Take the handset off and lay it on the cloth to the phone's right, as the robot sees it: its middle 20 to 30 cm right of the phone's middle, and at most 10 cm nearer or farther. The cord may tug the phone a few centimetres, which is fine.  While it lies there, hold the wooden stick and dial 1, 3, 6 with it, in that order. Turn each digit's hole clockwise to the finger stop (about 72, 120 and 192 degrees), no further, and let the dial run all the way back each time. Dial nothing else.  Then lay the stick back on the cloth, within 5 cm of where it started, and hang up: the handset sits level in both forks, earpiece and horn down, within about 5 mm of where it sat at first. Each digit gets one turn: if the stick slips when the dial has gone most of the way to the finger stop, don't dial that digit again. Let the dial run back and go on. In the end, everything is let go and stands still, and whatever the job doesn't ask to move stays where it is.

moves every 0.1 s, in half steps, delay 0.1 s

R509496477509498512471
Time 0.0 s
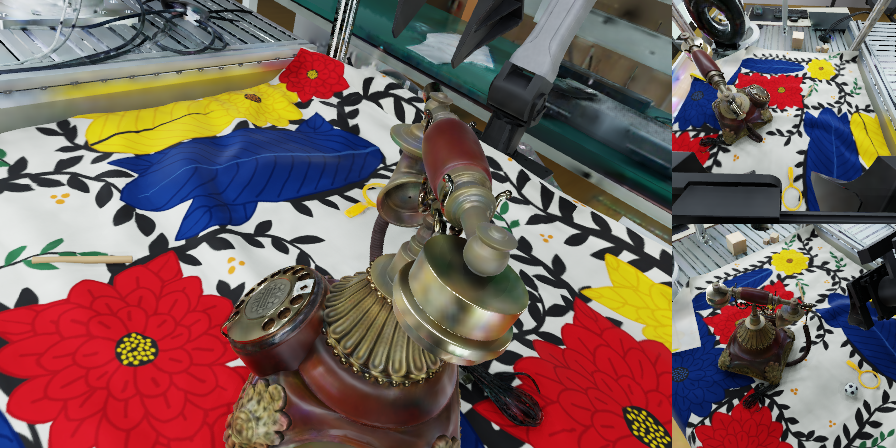C538 R529533368451569447428501569074

R517492453518494526471
R523490435526492536485
R513494435530496540506
R500502443535504543500
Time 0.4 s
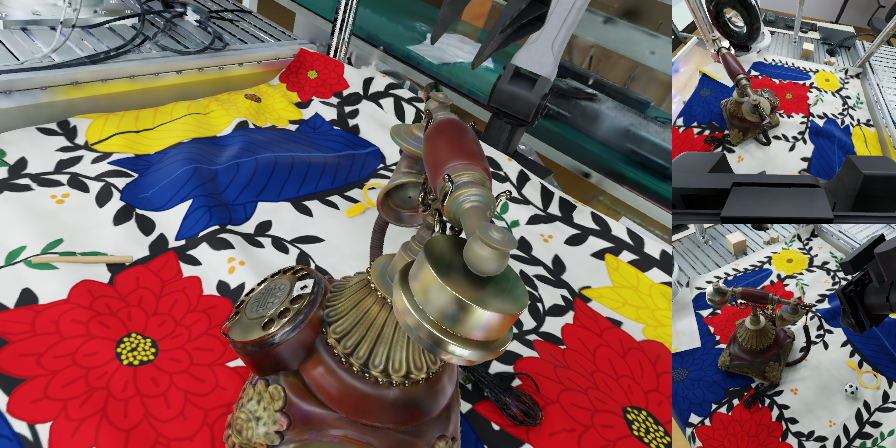C538 R535530359447566446423489562046

R495504446538506546500
R495502446537504547500
R493496448536504549500
R491496448535502550500
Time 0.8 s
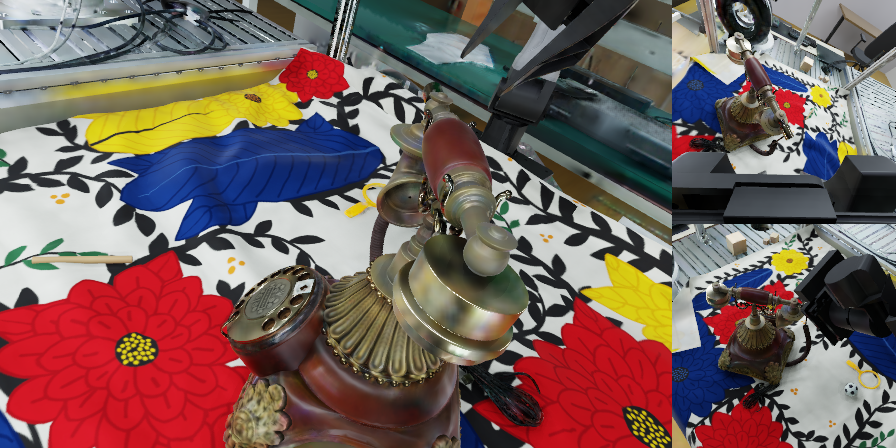C538 R539529347437562454425465556045

R490496446537502552500
R489496445538500550500
R487498441538500550500
R484496441536498549500
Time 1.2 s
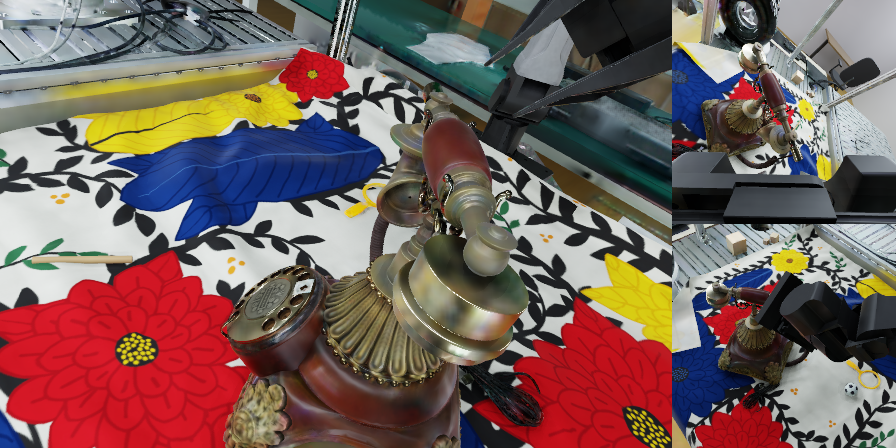C538 R541528336425552460434441546045

R485498439536498549500
R483498438536496549500
R483498435538496550500
R485500439535496548500
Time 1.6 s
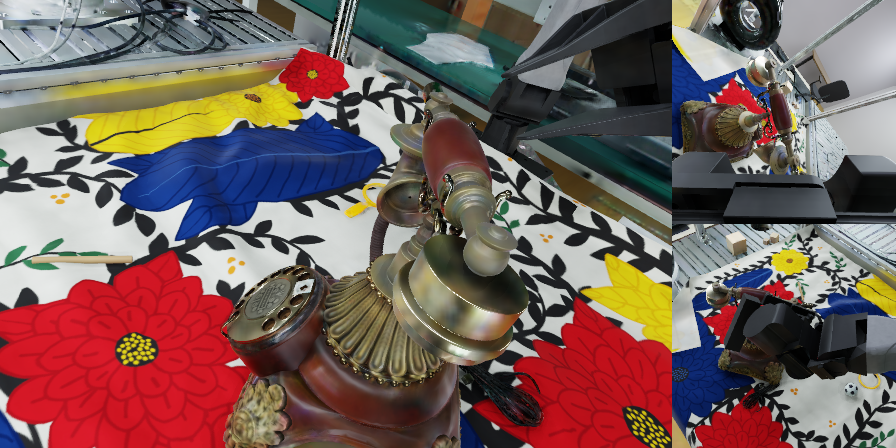C538 R540528326416541464448421533045

R486498445531496542500
R490498453527496537500
R492500470520500527500
R496506475519500521500
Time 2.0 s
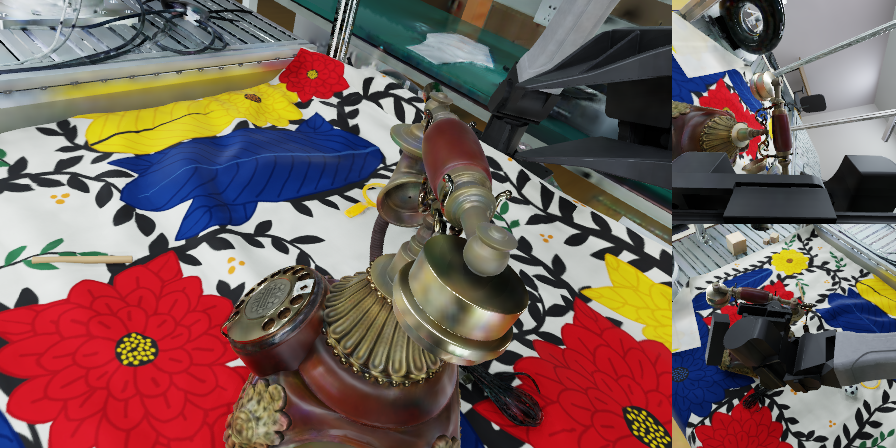C538 R538527317411528464463410521045

R497512478519500519500
R498518476520500517500
R501522476520500517500
R501524476519500514500
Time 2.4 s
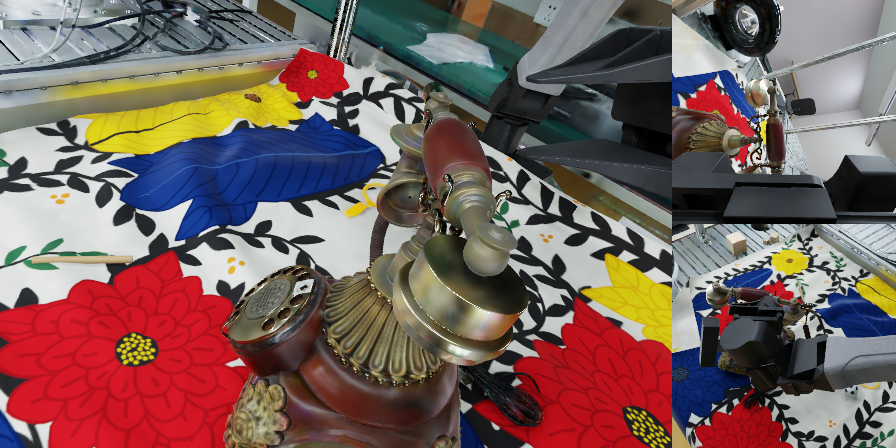C538 R537526314409522464470406517045

R502524477519500514500
R501524478518500513500
R502522484515500511500
R503522490512502507500
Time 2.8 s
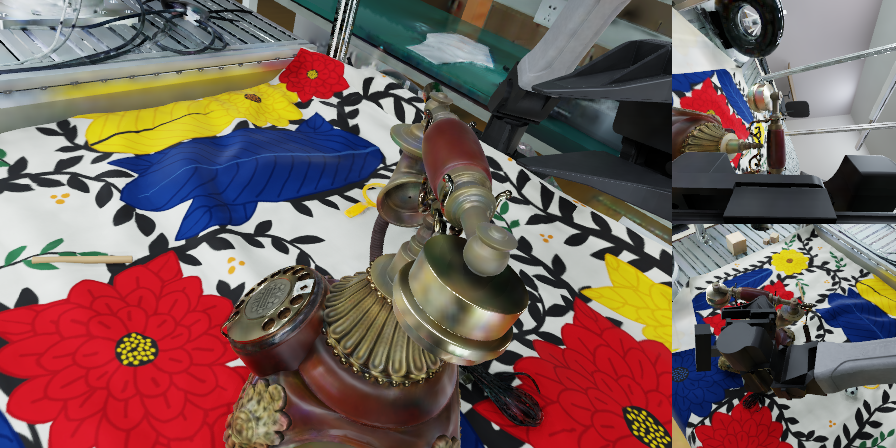C538 R537526311408519464476404512045

R505522494509502504500
R504526495510502503500
R504528495510502503500
R504530495510502503500
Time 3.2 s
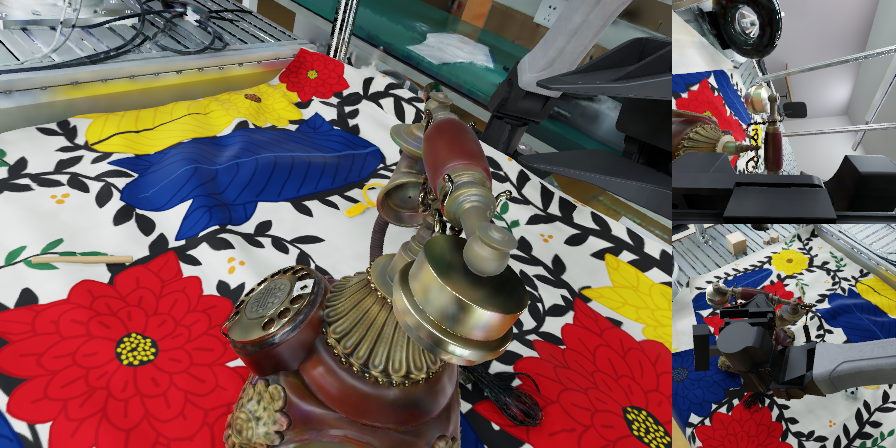C538 R537525311408517464477403512045

R505528496509502502500
R503520500507502500500
R502510501
R499502504
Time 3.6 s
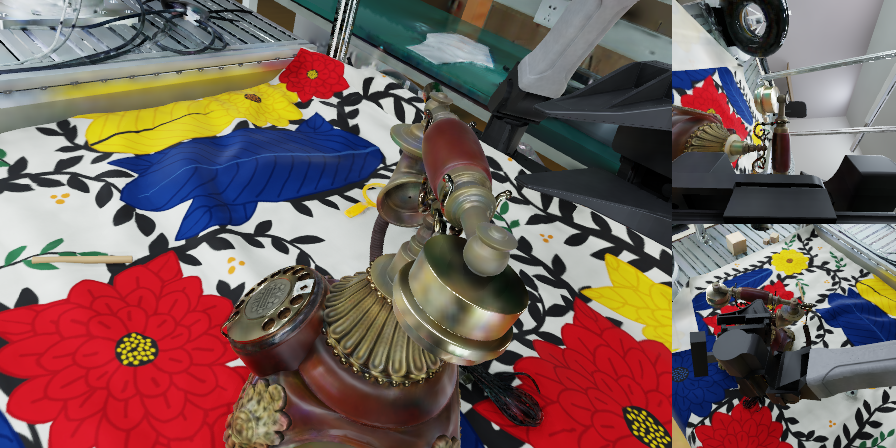C538 R537529310408518465478403508045

hold
hold
hold
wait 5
R480504493
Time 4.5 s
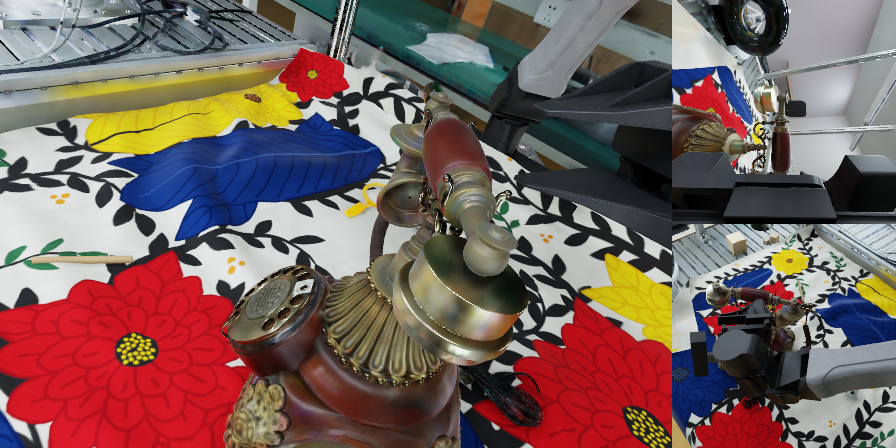C538 R537529310408518466479403508045

R462506484
R466506482
R457506478
R456502475
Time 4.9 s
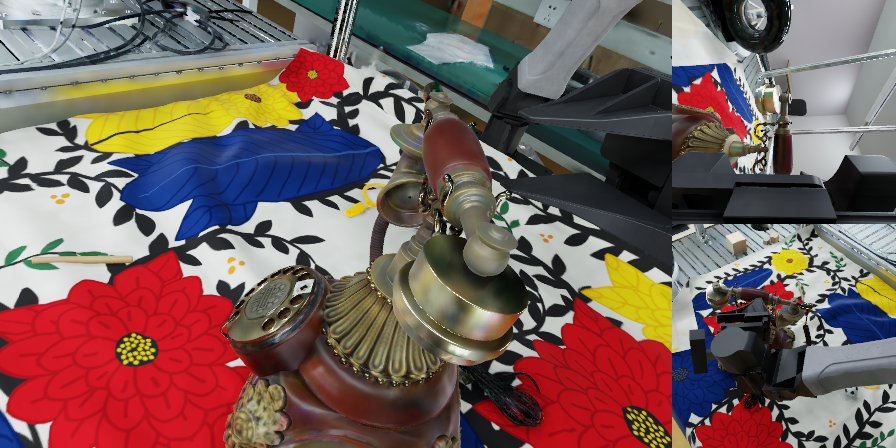C538 R535530310407518468479403507045

R457498471497492500500
R467496474497492500500
R472494474494492501500
R476492472493492500500
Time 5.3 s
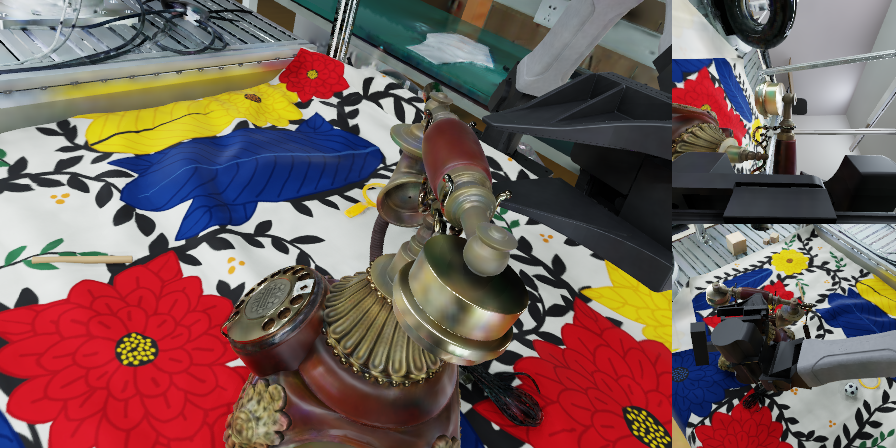C538 R530532309407519469478402504045

R474490471492492501500
R472490474492494501500
R471492476492494501500
R471492476492494501500
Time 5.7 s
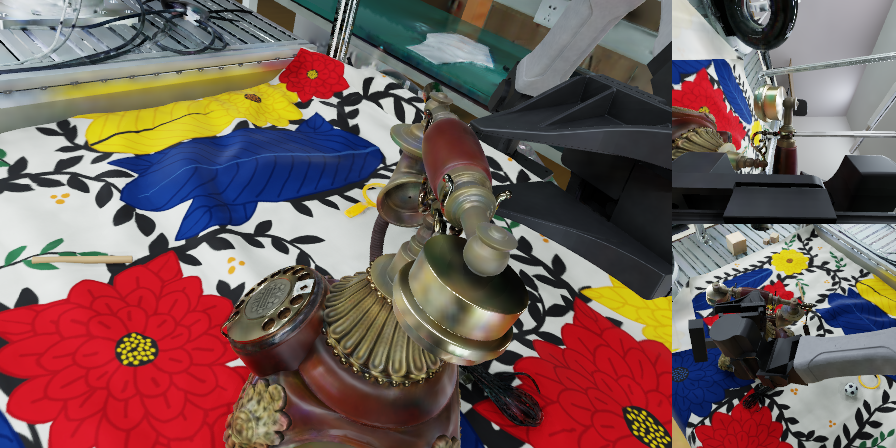C538 R527532307407519468478402503045

R475490477490494500500
R481488479490494500500
R487488481490494500500
R489490482492494501500
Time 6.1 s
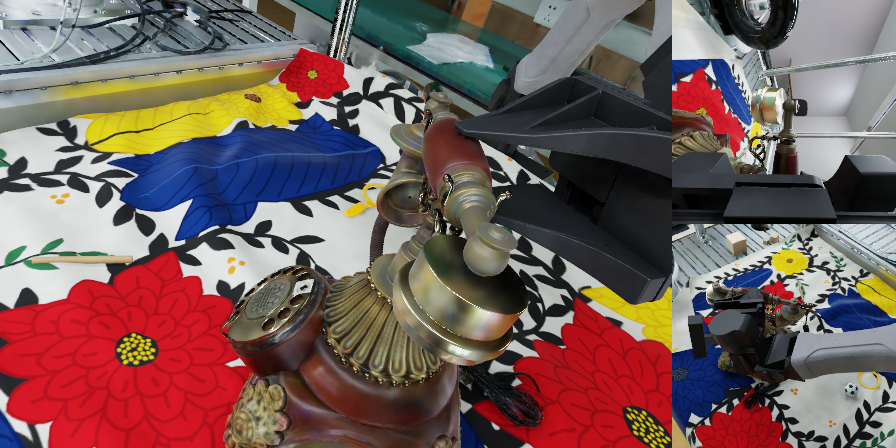C538 R525532306407519468478402504045

R489490485492494501500
R489492485492494501500
R489492487492496501500
R489492487492496501500
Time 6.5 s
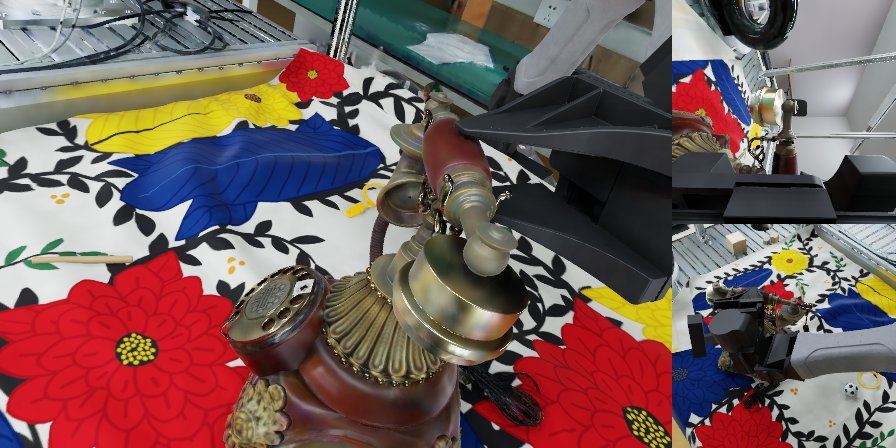C538 R525532306407519468479402504045

R491492488490496500500
R491492488490496500500
R491492488490496500500
R491492488490496500500
R491492488490496500500
R491492488490496500500
R491492488490496500500
R491492488490496500500
R491492488490496500460
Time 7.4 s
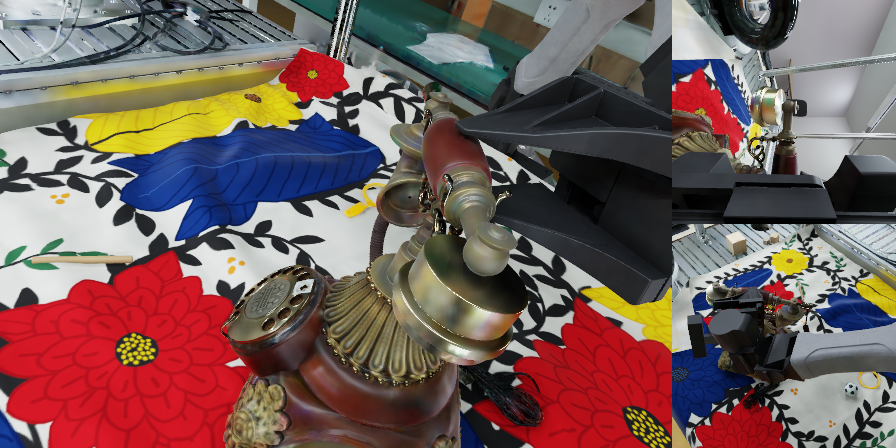C538 R525532306407519468479402503045

R491492488490496500460
R492494491493496500467
R495494494494498501468
R494494495494498501468
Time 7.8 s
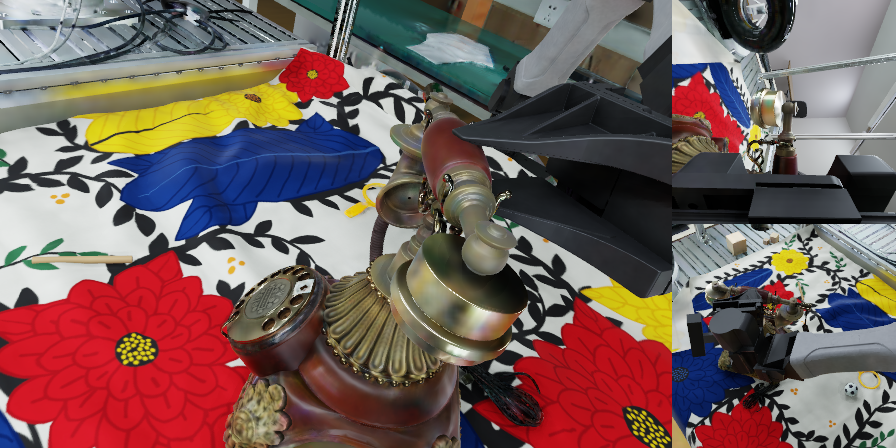C538 R525532305408518467479402505032

R495494496496498499468
R499488502500500500490
R501480508504502501490
R505472514505504504490
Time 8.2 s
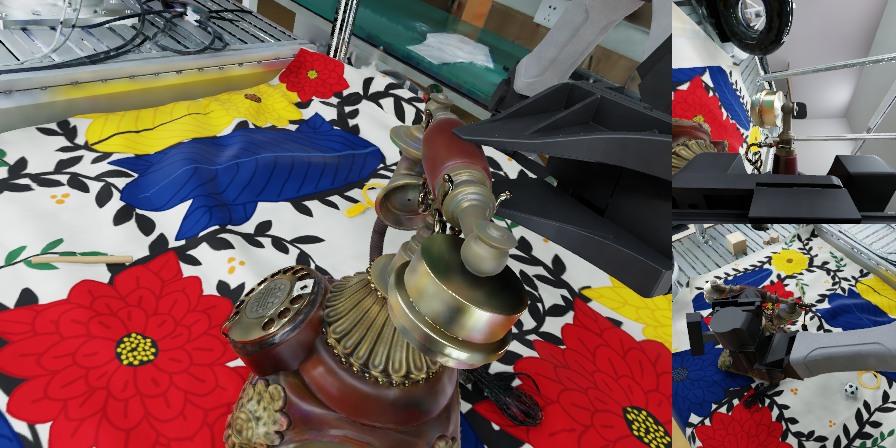C538 R524531304408518465479402506032

R507464518505506504490
R507456520499506504490
R506446522496506505490
R506448522496506505490
R506448522496506505490
R506448522496506505490
R506448522496506505490
R506448522496506505490
R507448520496504505490
R506450519496504505490
R506454519496504505490
R507466515
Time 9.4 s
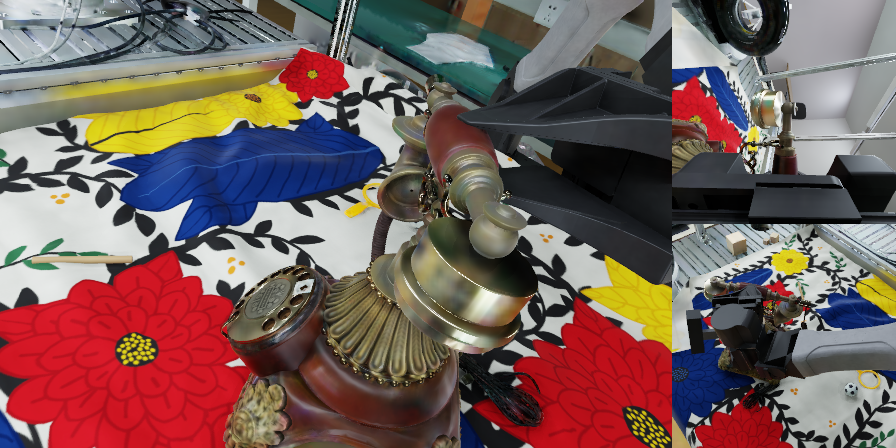C538 R524528304408517465479403508032

R505480511
R505486511505504504490
R505486511505504504490
R505486511505504504490
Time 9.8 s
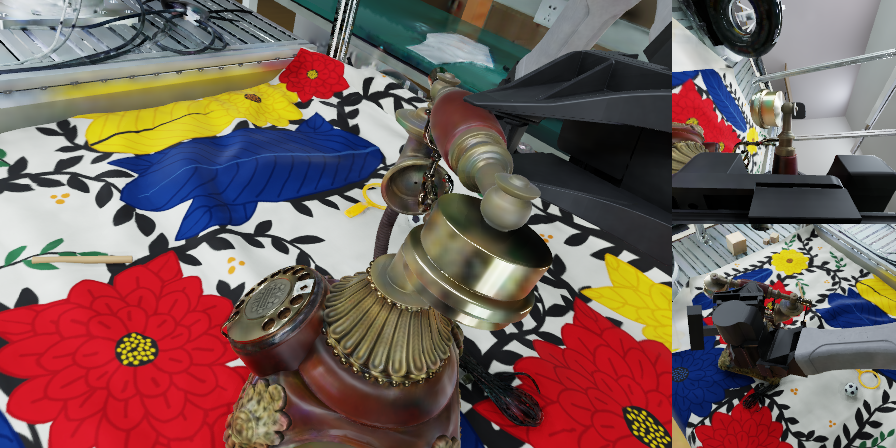C538 R524527305408516465479403510032

R503488510506504502490
R500492507506502502490
R499498504506502502490
R499502502507500500490
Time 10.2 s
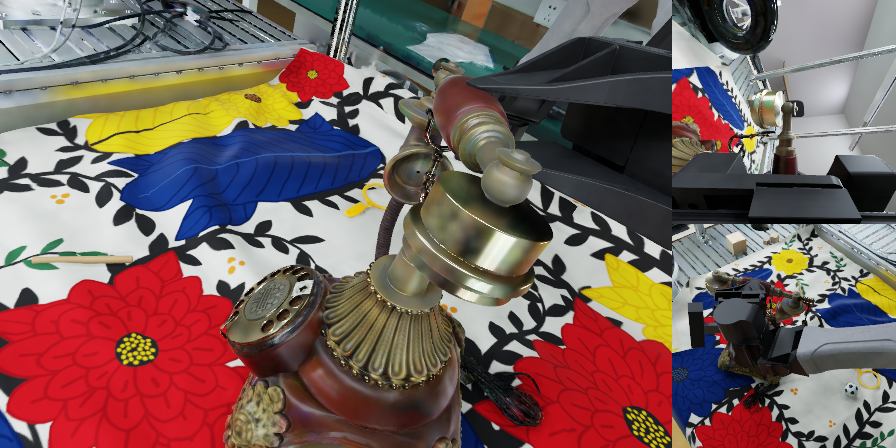C538 R524525306407515466480403511032

hold
hold
hold
hold
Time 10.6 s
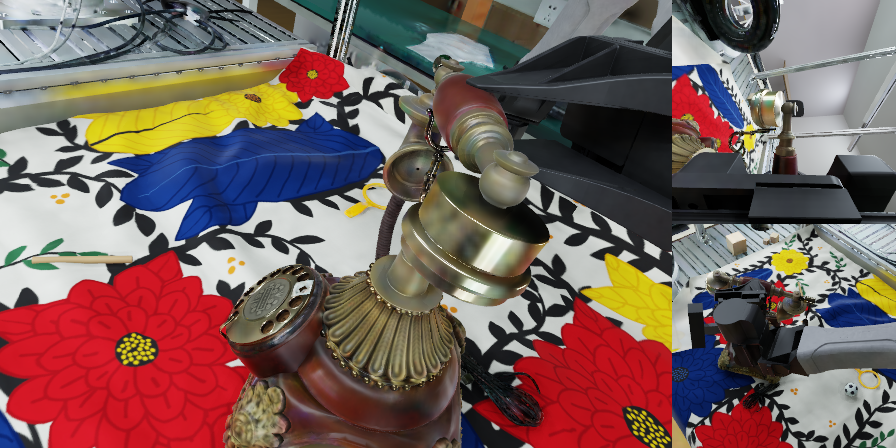C538 R524525306407516467480402509032

hold
hold
hold
hold
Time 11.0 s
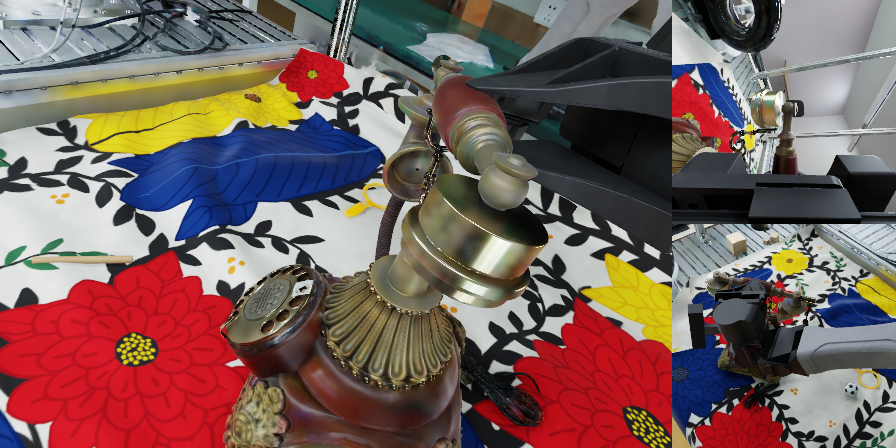C538 R524525307407516467480402508032

R503492502490500503490
R506488505482498504490
R507482510474498505490
R509480519465498507490
R509480529458498506490
R507480535452500507490
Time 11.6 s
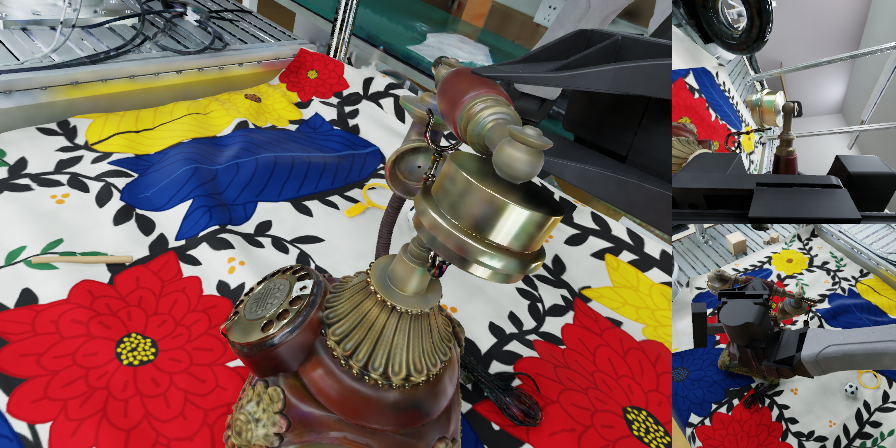C538 R525523308407512465482403515032

R509480542445500507490
R512478544440500508490
R518484550432498508490
R522492551428496507490
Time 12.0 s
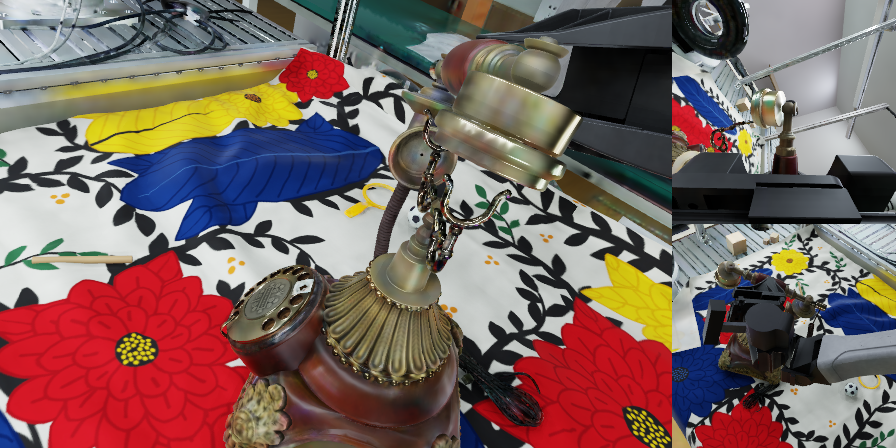C538 R526520316406503466486406531032

R533502549425494507490
R541510545421492506490
R537520544420488504490
R528528546420486498490
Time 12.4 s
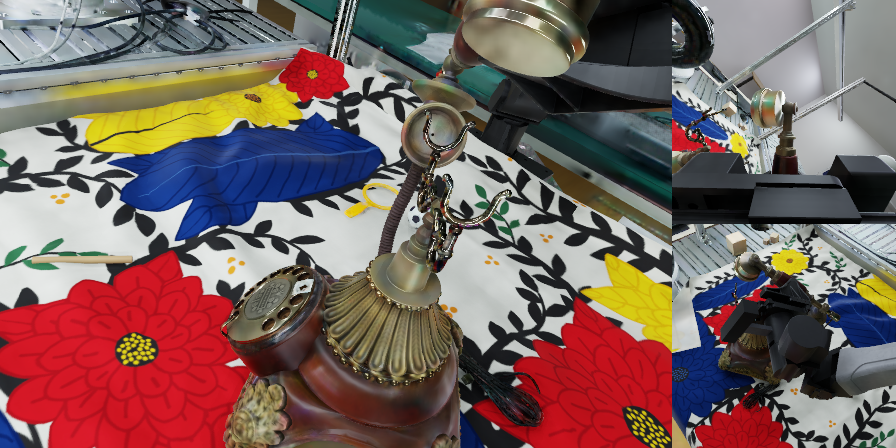C538 R531516327405491471492415552032

R496534549425484487490
R470536548431482476490
R463540530437480474490
R448554524448478469490
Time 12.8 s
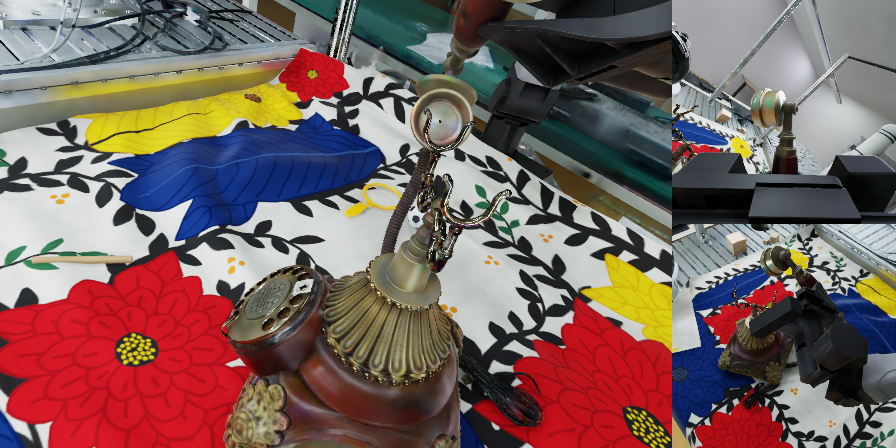C538 R531513341404487476491432573032

R445574514460472466490
R452580505469470468490
R451578509467470464490
R451578513467472461490
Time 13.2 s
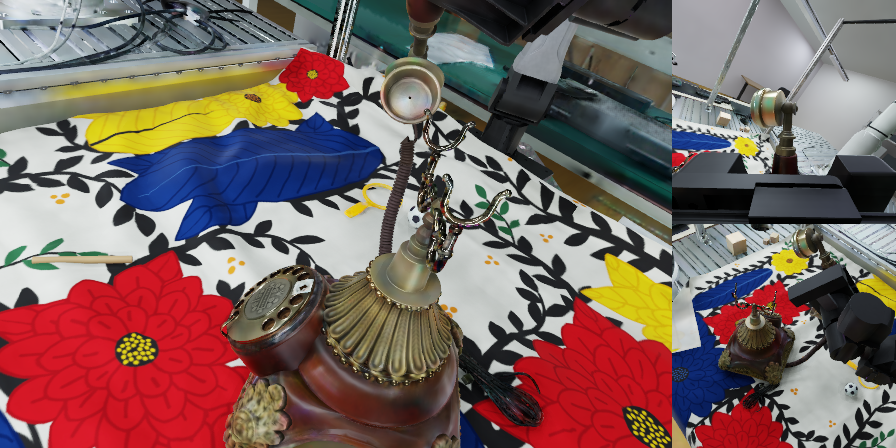C538 R522513351403494476483447583032

R455576514468474462490
R453584520468478456490
R451588523468480452490
R459584515471484459490
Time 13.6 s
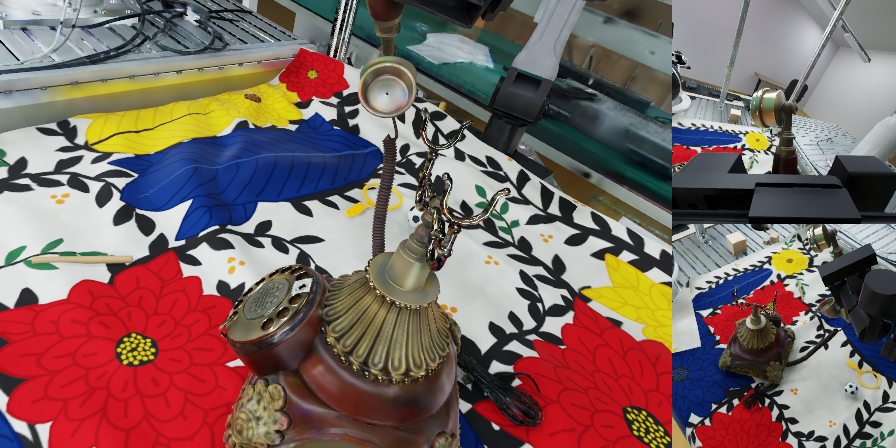C538 R514517358405505469470459586032

R458590509472486454490
R456594502469486450490
R462586494470488456490
R460588490468490452490
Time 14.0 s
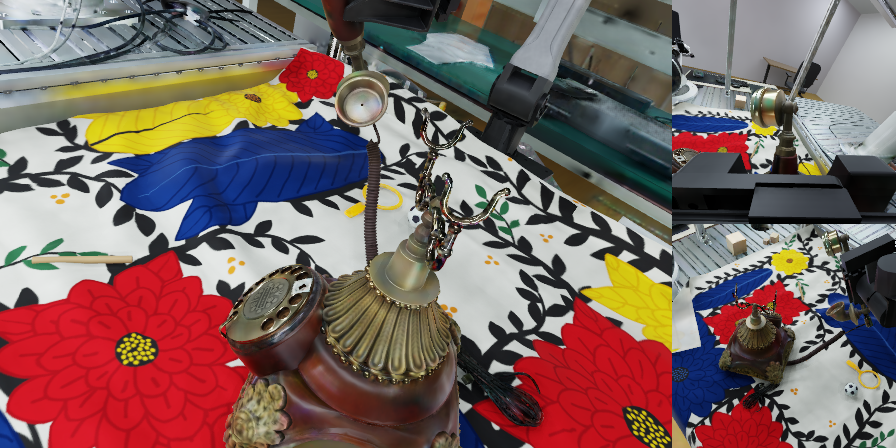C538 R506526365408520466461469587032

R457594488469488448490
R459592485471492452490
R455610490473492445490
R457620488474492441490
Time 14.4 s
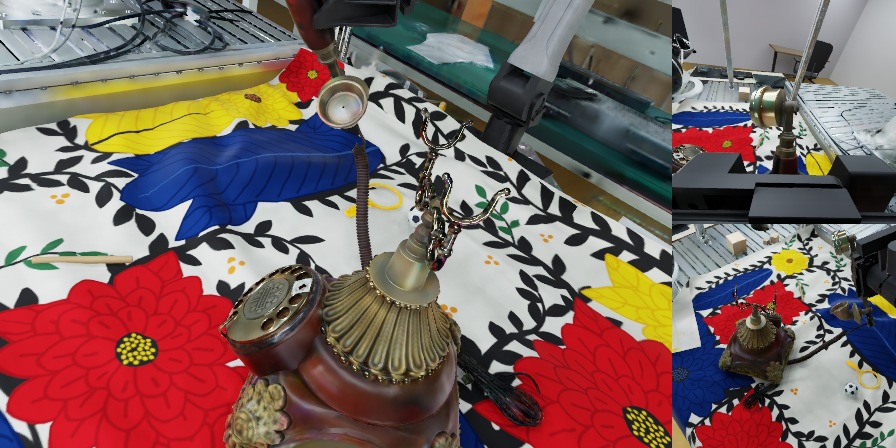C538 R499531370413532462455481587032

R462610484472492447490
R461614489471494444490
R463618493471494439490
R465608490471496444490
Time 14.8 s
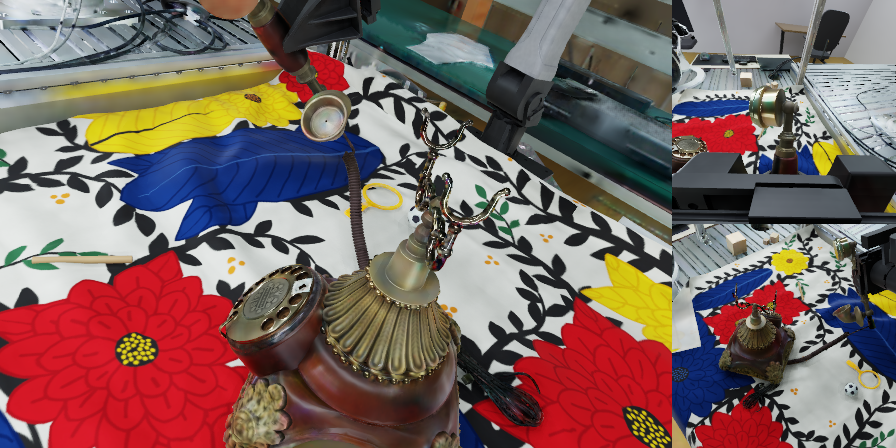C538 R492540372421545458450492586032

R465614497471498442490
R468624499472496437490
R472614497472498440490
R474624501473500435490
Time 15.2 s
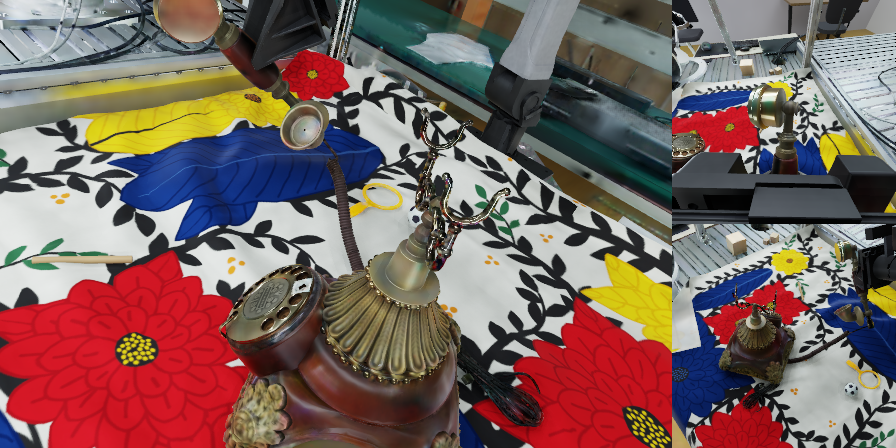C538 R484548375431555453447505585032

R482632501474502431490
R488644496473502428490
R499654494474506427490
R516658492477508426490
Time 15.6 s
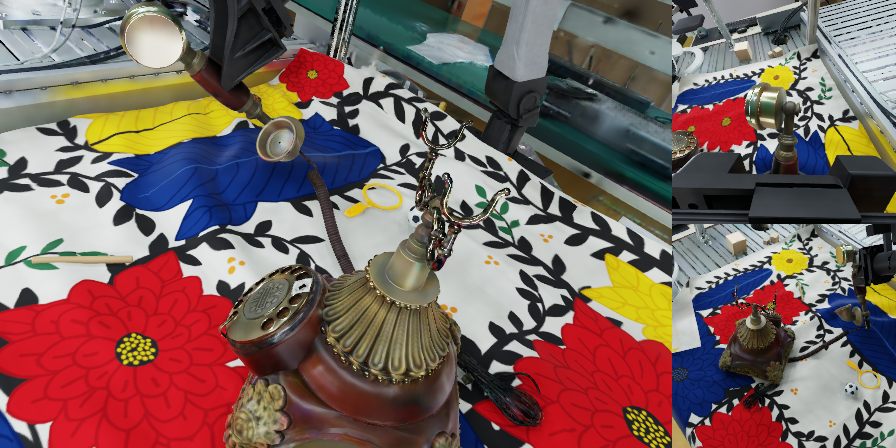C538 R477558377444566450447518583032

R524648488478508429490
R528628486476510435490
R532618484476510438490
R536612482478512442490
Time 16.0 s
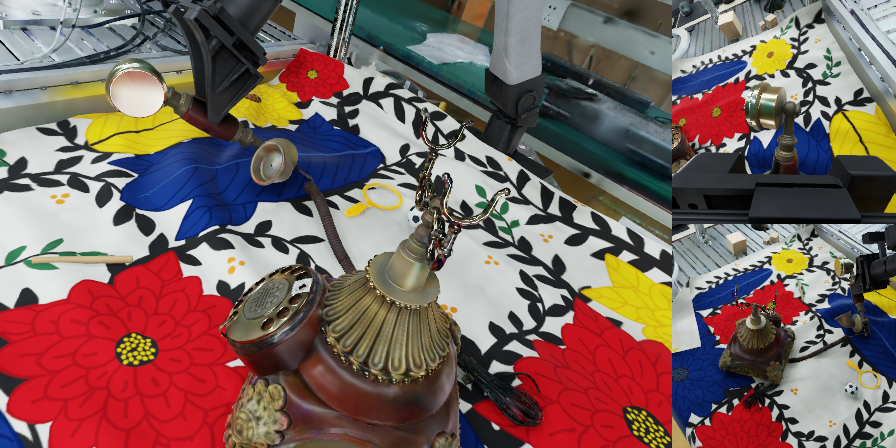C538 R475569378455574449450526582032

R537610480479512445490
R541608481479512445490
R544604480477512446490
R544600480478514449490
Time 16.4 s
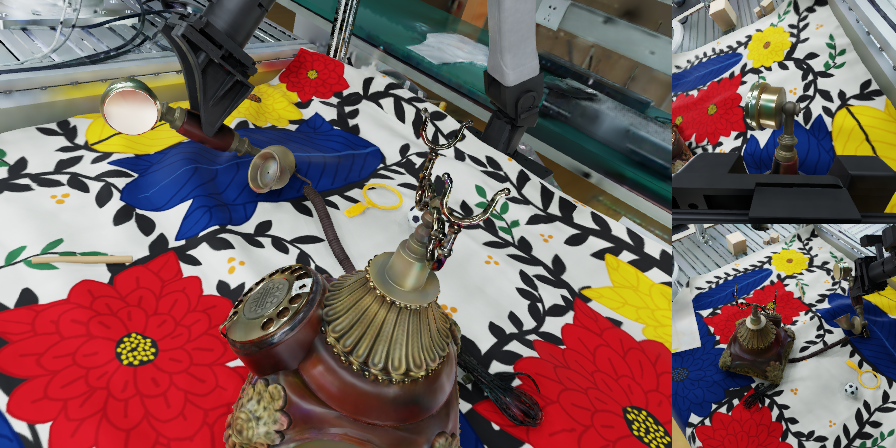C538 R473574378460576449451529582032

R544600480479514450490
R545600479479514450490
R545602479479514450490
R547598480481514451490
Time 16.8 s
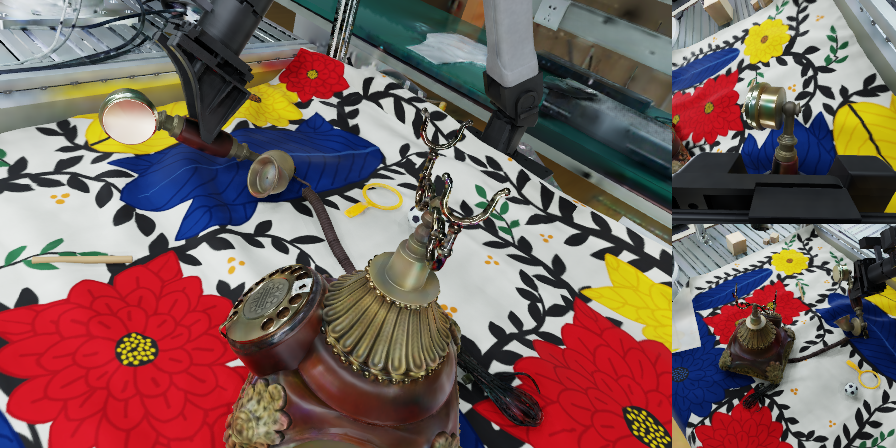C538 R473576378462578449452530582032

R547592480480514453490
R545586479479514455490
R545584479479514455490
R545584479479514455490
